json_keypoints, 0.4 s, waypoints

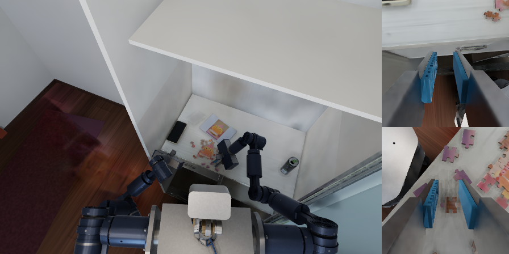R 441 -78 28, -14 46 -88, 95 30 1, 22. L 445 169 70, 43 -21 -88, -43 -90 1, 17. Camera -83 37 1326, 51 3 -86, 5 -100 -1
{"right": {"points": [457.4, -132.9, 133.7, 420.9, -84.5, 28.1, 460.6, -71.9, 28.3]}, "left": {"points": [393.2, 194.7, 175.3, 436.9, 152.7, 70.1, 452.8, 186.1, 69.8]}}

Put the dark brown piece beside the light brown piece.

{"right": {"points": [459.6, -132.4, 122.8, 425.1, -83.9, 17.1, 459.1, -73.1, 16.9]}, "left": {"points": [393.3, 194.6, 175.5, 437.3, 153.3, 70.2, 452.6, 185.4, 70.0]}}
